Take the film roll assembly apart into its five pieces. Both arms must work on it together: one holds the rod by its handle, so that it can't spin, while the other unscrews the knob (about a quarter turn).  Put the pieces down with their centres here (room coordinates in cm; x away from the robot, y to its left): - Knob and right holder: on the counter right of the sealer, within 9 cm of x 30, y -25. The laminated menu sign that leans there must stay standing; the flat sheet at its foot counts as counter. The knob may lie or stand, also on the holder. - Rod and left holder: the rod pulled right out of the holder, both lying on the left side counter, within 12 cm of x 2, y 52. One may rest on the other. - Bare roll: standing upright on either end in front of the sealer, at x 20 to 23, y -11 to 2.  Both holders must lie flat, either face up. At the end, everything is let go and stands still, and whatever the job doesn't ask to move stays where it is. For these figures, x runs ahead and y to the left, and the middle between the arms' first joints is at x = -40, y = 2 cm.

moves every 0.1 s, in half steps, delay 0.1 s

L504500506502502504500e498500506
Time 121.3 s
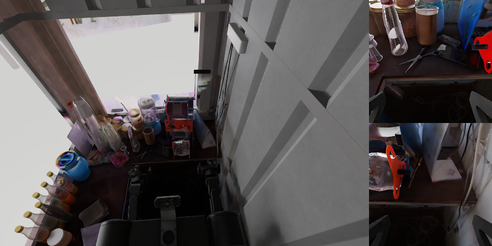C548 R530759398493538592600498508099e551769283 L421760389498537593600498503099e414769272

L514492527507506514500e492500524
L533492552510514529500e483498547
L555490578515524539500e471494574
L568488593521532551500e464488592
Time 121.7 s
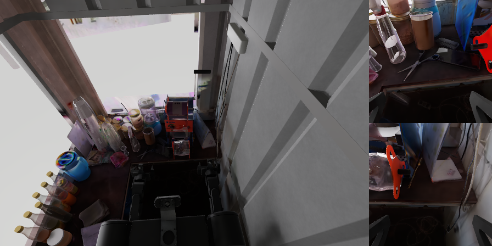C548 R530759398493538592600498508099e551769283 L426758397499530595599516496099e412768279

L582498596518538561500e461480602
L592510594518542565500e461472608
L594520588519546571500e461464610
L587538576513548575500e461456608
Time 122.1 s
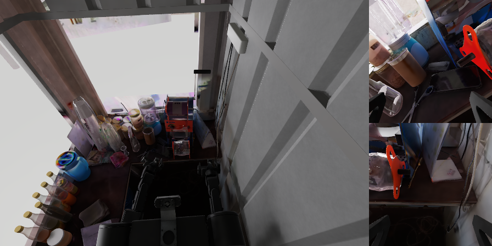C548 R530759398493538592600498508099e551769283 L442757412514518597580556478099e406765296

L570554565507546575500e461450600
L546560555507542571500e464448592
L525564546502538564500e469448578
L506564536498530558500e474454564
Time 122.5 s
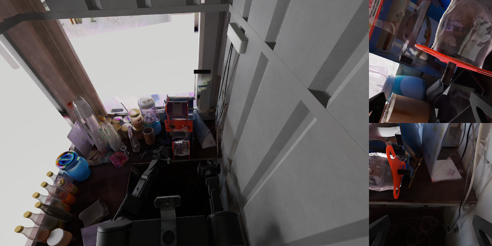C548 R530759398493538592600498508099e551769283 L458767424538524589526590465099e399756315

L490548529497520542500e481462549
L487530519498512526500e486474529
L487514511499504512500e493488514
L494506506
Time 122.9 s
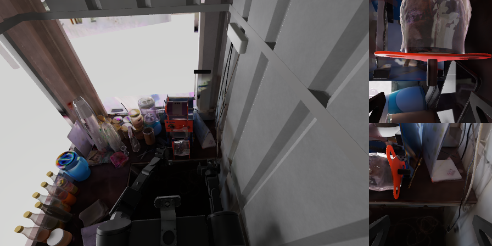C548 R530759398493538592600498508099e551769283 L457773428541532585504593463099e396751322

L496500506
L496498506
L496498506
L496498506
L496498504
L498498502
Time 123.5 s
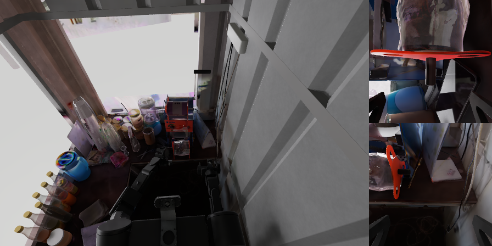C548 R530759398493538592600498508099e551769283 L457774428541533585504593463099e396750322

hold
hold
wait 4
L513512523500500502465
L523520542500500502465
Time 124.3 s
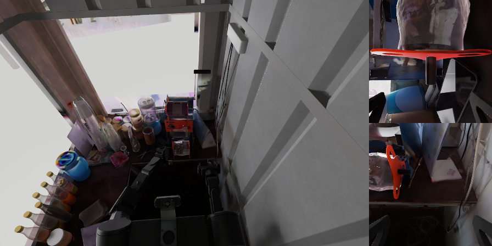C548 R530759398493538592600498508099e551769283 L456774429540533585502593463086e397750324

L529526548498498500479
L532520526
L523522518496500498478
L515518521498500500476
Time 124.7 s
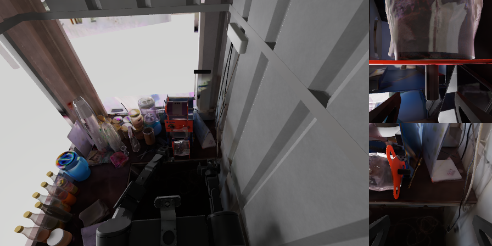C548 R530759398493538592600498508099e551769283 L460777436540533585502593463053e402748330

L512514525498500500487
L523508520
L523510514
L517512511
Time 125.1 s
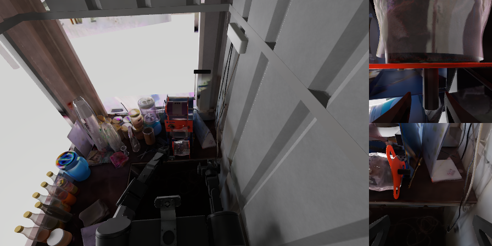C548 R530759398493538592600498508099e551769283 L460779440540534585502593463039e405746333

L515510511
L517506513
L519506513
L518504507
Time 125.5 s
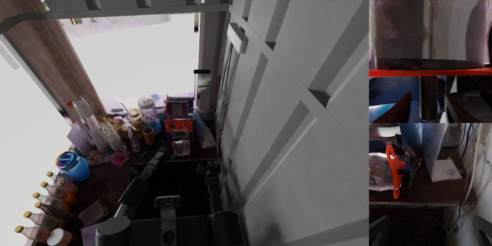C548 R530759398493538592600498508099e551769283 L461780443539534585502593463039e407745335

L514504501
L510504497
L512502497
L512502497
L512502497
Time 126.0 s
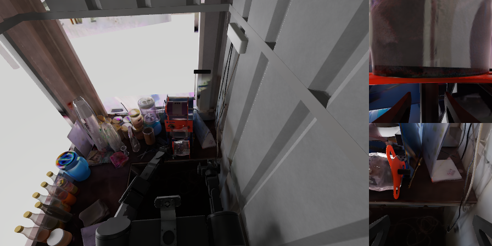C548 R530759398493538592600498508099e551769283 L462780444540534585502593462039e408745336

L508502499
L502504498
L498504498
hold
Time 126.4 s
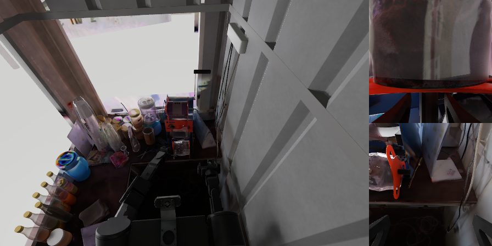C548 R530759398493538592600498508099e551769283 L463780443540534585502593462039e409745336

hold
L500498500500500500461
L500500500500500500461
L500498500500500500476
L500498500500500500483
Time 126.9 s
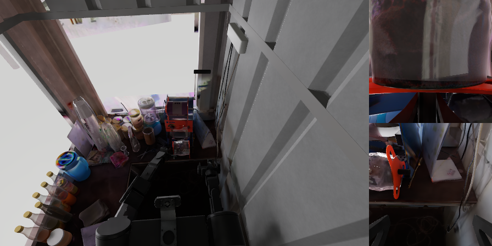C548 R530759398493538592600498508099e551769283 L463780443540534585502593462018e409745336

L500498500502500500483
L500500500500500500483
L500490498506500500490
L500482494514500501490
L503464478524500498490
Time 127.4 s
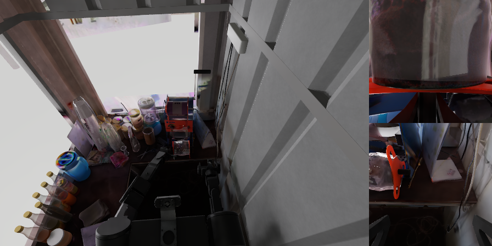C548 R530759398493538592600498508099e551769283 L463780443540532586501593464018e408746335

L506446466530502494490
R490496495 L503438450525500484490
R480492493500498500500 L504434442520500475490
R474488492 L507426450518500471490
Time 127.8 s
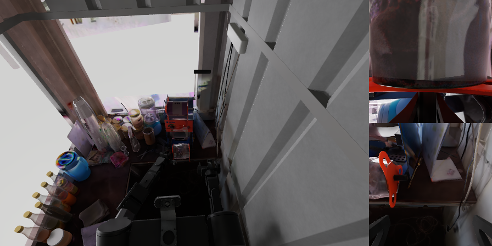C548 R530759398494538592600498508099e550769283 L463779434540521589504597475018e405751326

R453478485502494502500 L494432464516498469490
R437472476502492502500 L484440471516496463490
R441474478504492504500 L481452479514496471490
R442476474502492504500 L479468481512496473490
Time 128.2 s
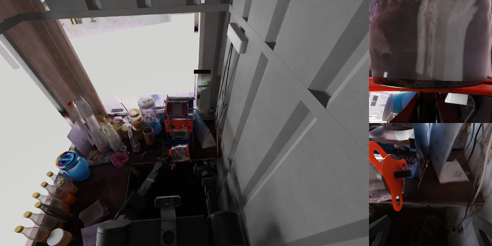C548 R522755395490538592599498511099e546770283 L462774425542508591523596481018e403757316

R440478472500492502500 L475466480512496467490
R441474476502492504500 L473468488510494473490
R441474476502492504500 L475470484512496473490
R440474472502492500500e488502503 L477464480514498467490
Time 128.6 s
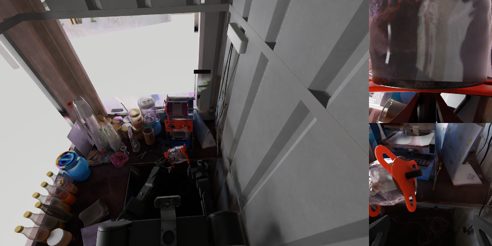C548 R511751391485537592599499516099e541771282 L458774419541496591540590485018e403761308

R442476474502492502500e494500504 L477472486510494473490
R440476474502490502500 L479476483510494471490
R440476474500492502500 L481470479512496465490
R441476476502492504500 L481476487510496473490
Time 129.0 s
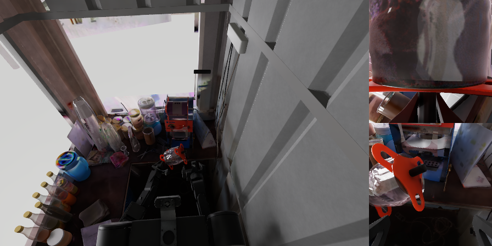C548 R500746387481537591598500521099e538771284 L454774414537485592557581490018e405763302

R439474480502492504500e487500515 L477482484510496473490
R437478480500492502500e492500524 L471480484512494467490
R439478482502490500500 L475484488508494472490
R445472490504492502490 L477492490506494472490
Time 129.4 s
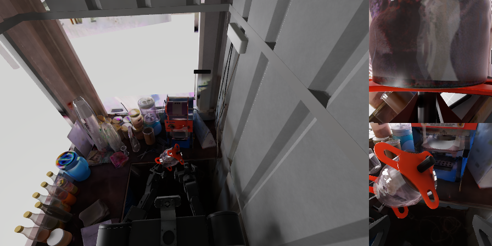C548 R489744383476538589597501526099e534771286 L450774410533476591571571494018e407765297

R433470490504492504490e478498533 L471490488510494469490
R438472492504492504495e489498539 L474488492510494475490
R436476496504490500493 L472496492508496474490
R434486496500492500492 L466496492508494468490
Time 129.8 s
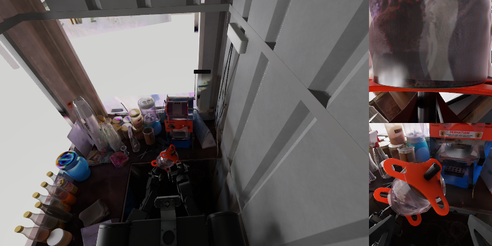C548 R479739381471535589596503529087e531771291 L447775407527467591581559497018e410767294

R436488496500492502495e481496539 L470496496508494474490
R432484500502492502489e487492551 L474500496508496474490
R430488503504488496489 L470502498508496468490
R440494502500492498494 L470502500506494474490
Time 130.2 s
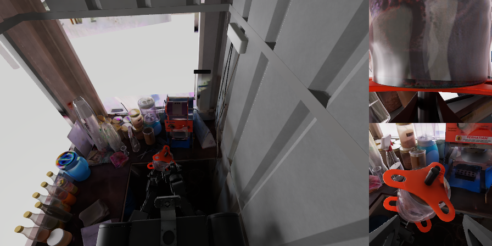C548 R468736380467534588594504534072e526770297 L442776405519459589591542500018e413768293

R438492500500492500489 L470504498506494476490
R434486502500492502489e482486555 L470500496508494472490
R438488504500492500493e492484566 L470502498508494476490
R456490503504492496500 L482498501505496486490
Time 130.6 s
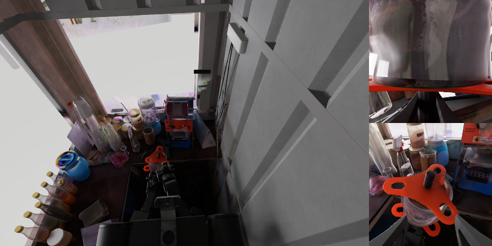C548 R454732381462533586592505539057e521768304 L436779403509454588597525504018e416768292

R472504500500496498489 L484496503505496486490
R468504498498496500489e500490534 L484490503507496484490
R466500498500496500493e503486546 L484490505507496486490
R466490502504492496500 L486488505507496488490
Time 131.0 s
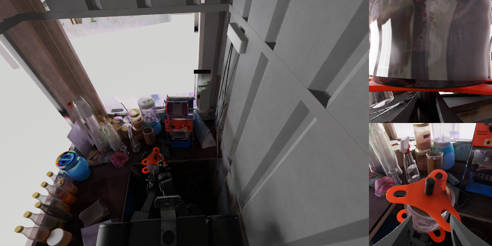C548 R449732380460533585591506541045e520766310 L434782402505453588598518504018e417768292

R482502503 L486486507507496490490
R482504501 L487484509507498490490
R480500499e506486536 L487482509507498490490
R478496501500496500500e507482547 L487480509507496490490
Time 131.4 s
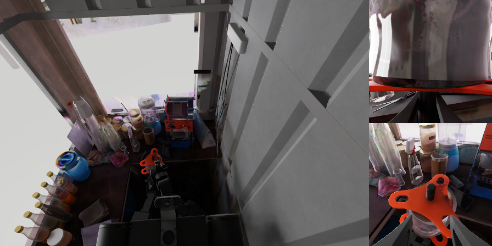C548 R447733381460534585591506541045e520765314 L433783401502453588599514505018e417769292

R476492500504492498500 L487480509509496491490
R494506502 L491480509507498492490
R494508500 L493480514504498496490
R496508500e505496510 L491474513506496496490
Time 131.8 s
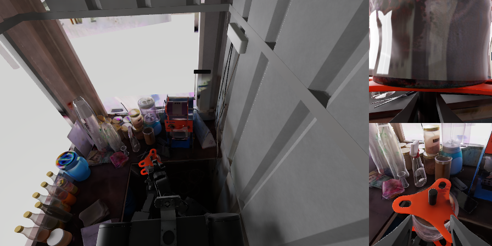C548 R444731381458533585590506543045e520763319 L432784401501453588599511505018e418769292

R496508498 L491474511508496497490
R498504500 L493474512508498497490
L493474514506498496490
L495480510
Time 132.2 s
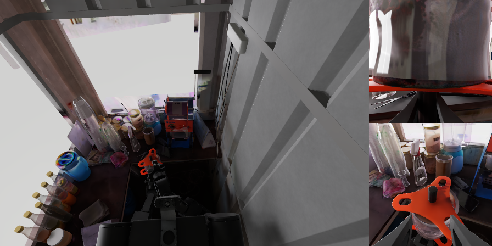C548 R444731381457533584590506543045e520763320 L432783402500451587599510506018e418769292

L498486504
L500490502
L500490502
L500494502
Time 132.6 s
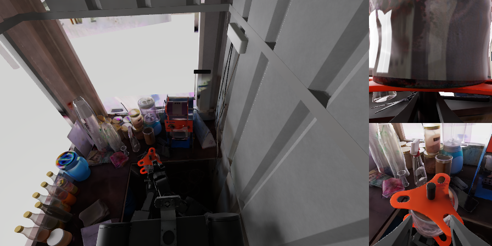C548 R444731381457533584590505543045e521762320 L431781402499450587599509507018e418768293

L500496500
hold
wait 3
R486510525
R475522548502500500500
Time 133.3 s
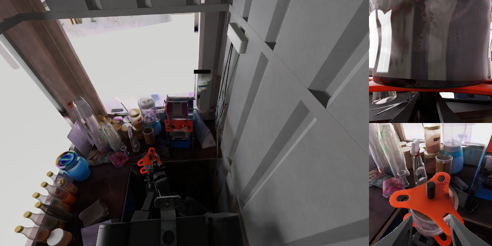C548 R442732382456533584589506545045e521762322 L431781403499450586599509507018e418768293

R474526560
R485520543e498482536
R484508533500502502494e498478538
R478502529504500500494
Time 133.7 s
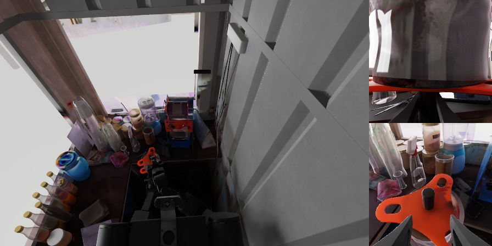C548 R439736390457533584590506543044e520760326 L431781403499450586599509507018e418768293

R486516529
R486518523
R489504521e500482528
R489496517e502480532
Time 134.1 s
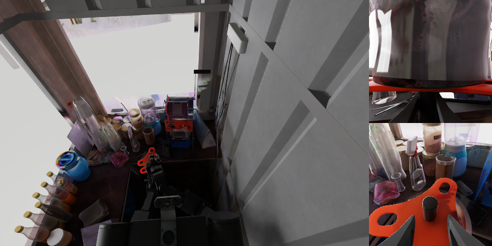C548 R437739396458534584590507542038e519757331 L431781403499450586599509507018e418768293

R487494513
R495510512
R495514512
R495508512e503488518
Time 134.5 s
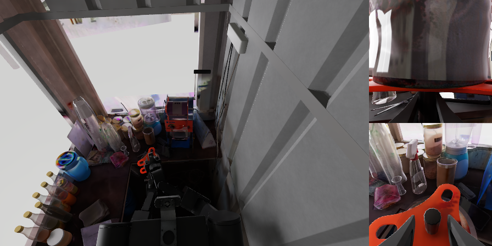C548 R435739398457532585590505543038e519754335 L431781403499450586599509507018e418768293

R495500508e503488518
R498492504
hold
hold
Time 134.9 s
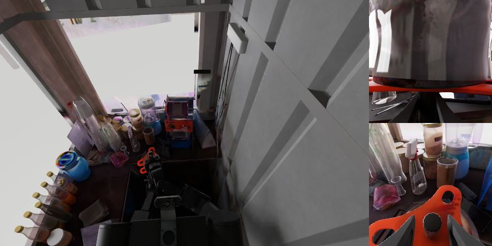C548 R434739399457532584590506543038e519753337 L431781403499450586599509507018e418768293

hold
R500502498500500500462
R500502498500500500462
R500500500500500500476
R500500500500500500483
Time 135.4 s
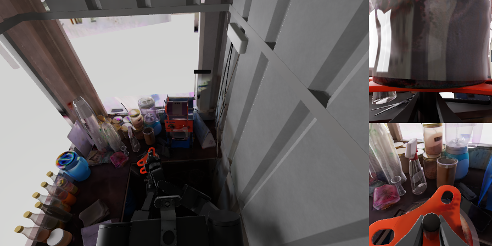C548 R434739399457532585590506543018e520753337 L431781403499450586599509507018e418769293

R500500500500500500483
R500500500500500500483
R500498500502490500490
R498498500502480498490
R504502500502472498490
R506496502504466498490 L504494506
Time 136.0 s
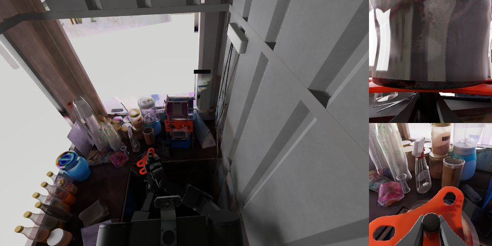C548 R433740398449532580585504553017e524752338 L430781402498451587599508507018e418769293

R508496505502464498490e566474532 L502492506
R508494505504466498490e562470534 L502494506
R508494505506466496490 L502494506
R508498505504466496490 L500496504
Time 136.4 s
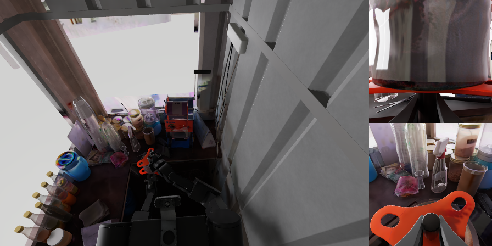C548 R432739398429530564567502574017e536747344 L431781402498450587599508507018e418769293

R506498506502464498490
R505500508502466498490
R505500510504466496490
R503500508502466496490
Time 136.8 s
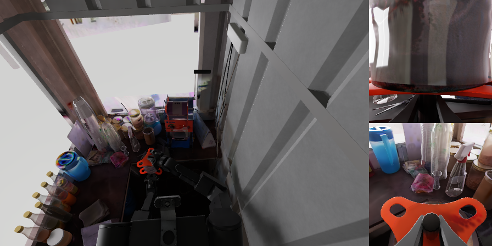C548 R432739397413530540541498591017e545739351 L431780403498449586599508507018e418769293

R503502508502466494490
R503504508502466496490
R503504508502466496490 L498504498
R503506508502466494490
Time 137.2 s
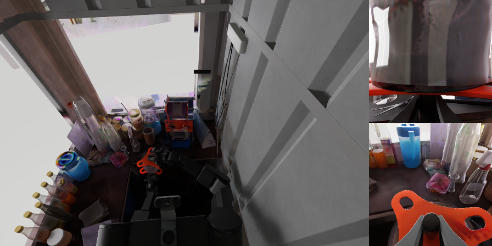C548 R432739396406530516515495599017e547730357 L431780403498449586599508507018e418768293

R503502508502466494490
R503498508502466496490e476450532
R501488510502466496490 L496502498
R499478510502466496490 L494502500
